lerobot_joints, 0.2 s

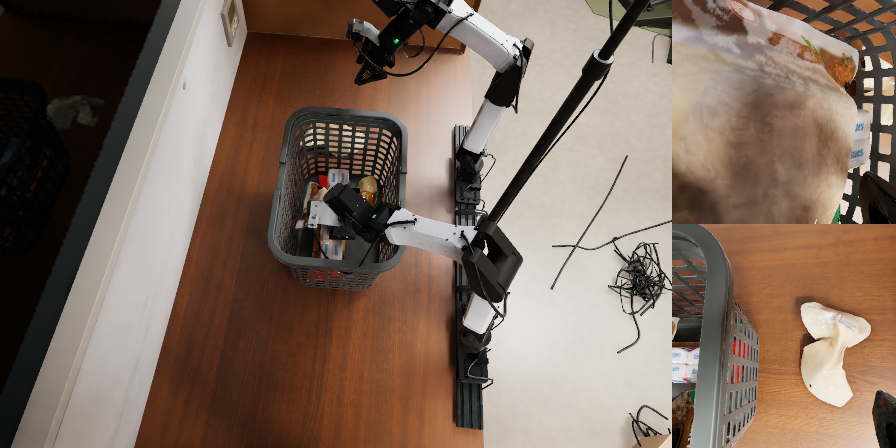R joints -20 87 106 -77 -20 -14, 344 -311 347, 59 16 -79, 4 -99 -17, 83. L joints -29 98 70 -24 19 -44, 370 -11 163, 36 -57 -74, 2 -79 61, 84. Camera 324 595 1235, 3 -47 -88, -99 -11 2
{"right_j1.pos": -19.5, "right_j2.pos": 86.9, "right_j3.pos": 106.4, "right_j4.pos": -77.2, "right_j5.pos": -20.1, "right_j6.pos": -13.6, "right_grip.pos": 86, "left_j1.pos": -29.0, "left_j2.pos": 97.8, "left_j3.pos": 70.3, "left_j4.pos": -24.1, "left_j5.pos": 18.6, "left_j6.pos": -43.5, "left_grip.pos": 86}

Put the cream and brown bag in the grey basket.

{"right_j1.pos": -15.8, "right_j2.pos": 82.1, "right_j3.pos": 101.6, "right_j4.pos": -76.2, "right_j5.pos": -17.6, "right_j6.pos": -9.4, "right_grip.pos": 87, "left_j1.pos": -26.9, "left_j2.pos": 92.3, "left_j3.pos": 72.3, "left_j4.pos": -30.4, "left_j5.pos": 19.4, "left_j6.pos": -41.7, "left_grip.pos": 86}
